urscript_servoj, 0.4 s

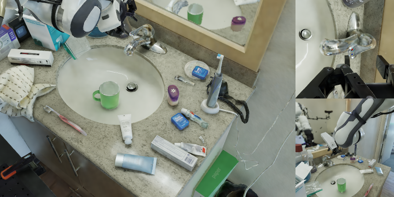R joints 30 26 -18 -117 7 175 93, 715 145 166, 55 4 -84, 83 7 55, 50. Camera 132 -474 874, 44 41 -80, 68 -74 0
servoj([0.5283, 0.4539, -0.3196, -2.0401, 0.1233, 3.0457, 1.6222])
rq_move(112)

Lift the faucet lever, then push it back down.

servoj([0.4615, 0.5686, -0.2523, -1.9613, 0.1437, 3.0826, 1.6066])
rq_move(110)
